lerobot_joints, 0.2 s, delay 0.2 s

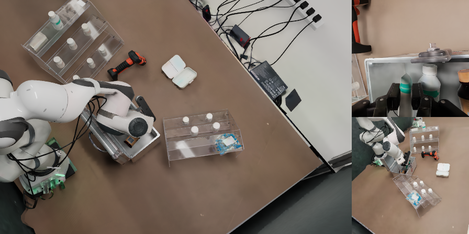R joints -66 -3 50 -152 44 133 -52, 375 -7 92, 0 51 -86, 0 -86 -51, 15. Camera 299 -515 1493, 18 25 -95, 82 -58 0
{"j1.pos": -66.5, "j2.pos": -2.8, "j3.pos": 50.4, "j4.pos": -152.5, "j5.pos": 44.4, "j6.pos": 132.9, "j7.pos": -52.0, "grip.pos": 24}

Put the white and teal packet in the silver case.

{"j1.pos": -66.7, "j2.pos": -3.5, "j3.pos": 50.6, "j4.pos": -153.0, "j5.pos": 44.5, "j6.pos": 132.9, "j7.pos": -52.3, "grip.pos": 0}
